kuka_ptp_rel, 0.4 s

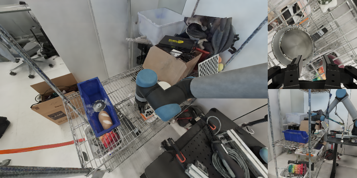R joints -180 -54 105 -148 -94 -240, 626 117 74, 12 -7 -99, -86 50 -15, 34. Camera 402 322 597, 53 -36 -76, -54 -84 2

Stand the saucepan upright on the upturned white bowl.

PTP_REL {A1 -0.02, A2 0.06, A3 0.02, A4 -0.07, A5 0.01, A6 -0.04}
